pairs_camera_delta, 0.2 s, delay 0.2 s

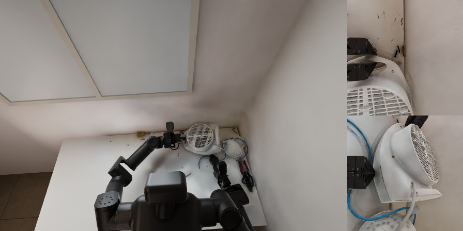R 272 293 1277, -17 -45 88, 98 -18 10, 0. L 66 179 1343, 39 17 90, 92 -16 -37, 15. Camera 1251, -2 -56 -83

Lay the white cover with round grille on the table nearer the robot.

R: position x=+0 y=-5 z=-2 rotation rx=+0.5 ry=+0.0 rz=+0.0 | L: position x=-3 y=-3 z=-7 rotation rx=-0.1 ry=-0.5 rz=+0.3 grip=-15
